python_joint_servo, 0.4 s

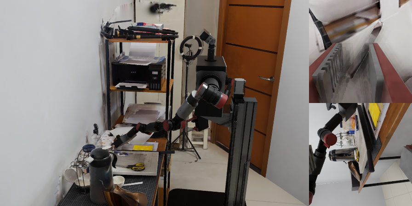R joints 63 -50 -140 -92 39 -41 64, 115 -196 120, 80 57 -17, -14 -10 -98, 70. L joints -119 -115 137 -28 27 26 -44, 597 -10 17, 62 -35 -71, -49 -87 0, 22. Camera 84 1768 1005, 13 -93 -34, -99 -14 0
right.servo_j([1.096, -0.872, -2.447, -1.599, 0.686, -0.720, 1.113])
right.gripper.move(0.070)
left.servo_j([-2.073, -2.005, 2.386, -0.489, 0.465, 0.447, -0.767])
left.gripper.move(0.022)

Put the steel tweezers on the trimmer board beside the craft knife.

left.servo_j([-2.087, -2.016, 2.380, -0.441, 0.490, 0.418, -0.794])
left.gripper.move(0.021)
